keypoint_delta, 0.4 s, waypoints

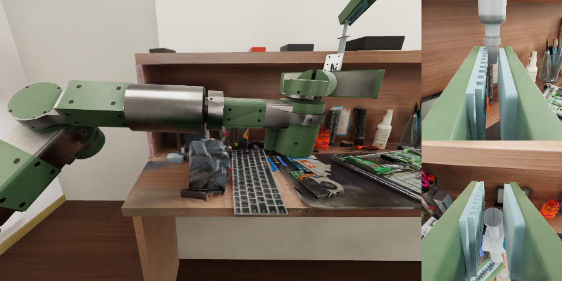R 302 -125 465, -12 56 82, 99 6 11, 12. L 296 13 458, 63 0 78, 78 -1 -63, 7. Camera 272, 0 33 95, 100 1 0

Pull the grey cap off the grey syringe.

R500501500513501500489499498 L501506499494499504504499496
